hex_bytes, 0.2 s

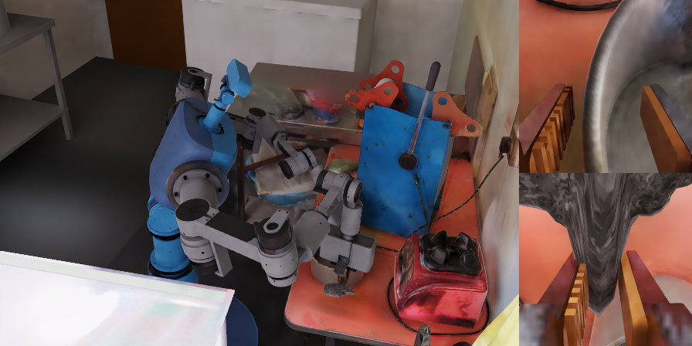R 227 1113 1125, -1 100 1, -89 -1 46, 12. L 296 1165 1342, 49 68 -54, -69 -8 -72, 29. Base. Camera 1245, 0 56 83, 100 0 0

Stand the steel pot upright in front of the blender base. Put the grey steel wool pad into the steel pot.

800800800800800800E518E98316EE7FC7EF80D963800800800
